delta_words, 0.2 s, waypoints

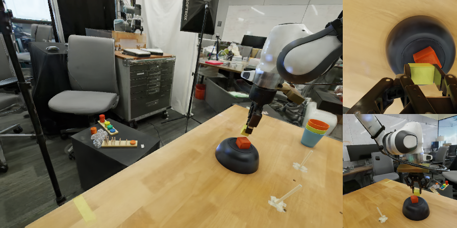R 319 302 533, -1 100 3, -38 2 -92, 34. Camera 440, 4 45 89, 100 -9 0

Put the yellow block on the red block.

R left 10 up 12 near 10 tipnear 2 cw 1 close 34
